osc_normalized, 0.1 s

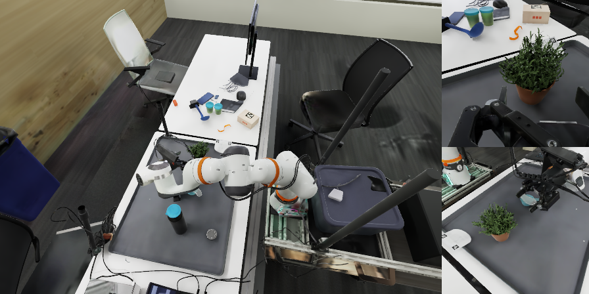R 605 -111 150, -40 -81 -42, -89 45 -1, 88. Camera 261 591 1258, 11 -59 -80, -98 -19 1

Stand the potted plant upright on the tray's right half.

[0.004, -0.001, -0.004, 0.005, 0.001, 0.002, -1.00]
